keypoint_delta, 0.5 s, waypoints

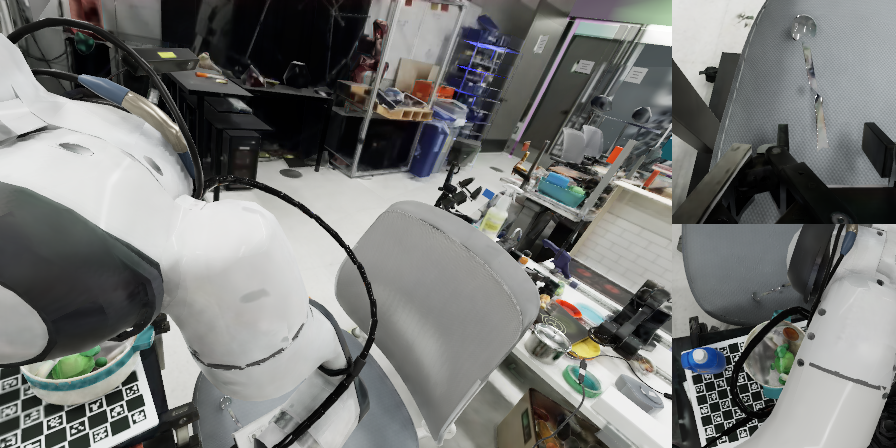R -3 730 348, -44 72 54, 78 0 63, 58. Camera 657, 11 49 87, 98 -22 0

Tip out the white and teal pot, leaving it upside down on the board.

R510438507485489484466494492
